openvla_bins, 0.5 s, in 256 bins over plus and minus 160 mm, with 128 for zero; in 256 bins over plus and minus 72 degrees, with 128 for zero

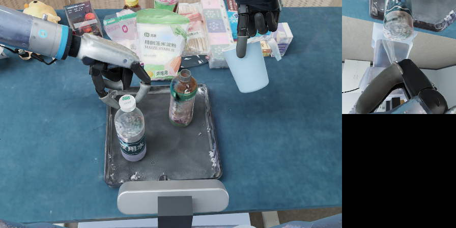R 145 -134 626, -36 81 46, 28 -38 88, 73, tips -32 82 122, -53 146 133, -39 71 72, -53 67 67, -67 70 56. L -84 -22 583, 27 95 15, 93 -30 22, 29, tips 13 94 116, 36 121 144, 40 64 97, 48 68 75, 62 72 65. Camera 715, 4 -52 -85

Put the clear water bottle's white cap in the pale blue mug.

128 128 128 128 128 128 62 128 128 128 128 128 128 128 128 128 128 128 128 128 128 128 129 129 128 130 105 90 0 128 128 128 128 128 128 128 128 128 128 128 128 128 128 128
